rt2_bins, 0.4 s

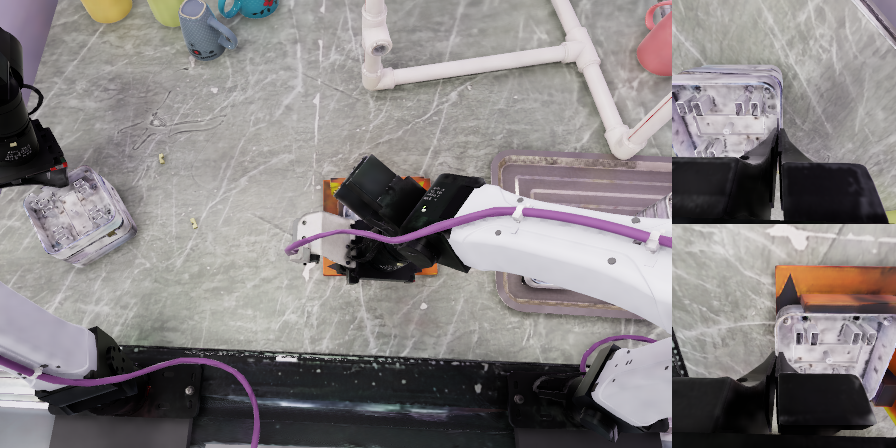R 170 -34 33, -1 37 -93, 100 4 0, 2. L 281 433 77, -21 30 -93, 81 58 1, 2. Camera -2 7 706, 34 3 -94, 3 -100 -2

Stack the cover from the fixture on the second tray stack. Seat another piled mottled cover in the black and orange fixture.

0 126 130 133 124 128 127 255 122 106 150 127 129 81 255
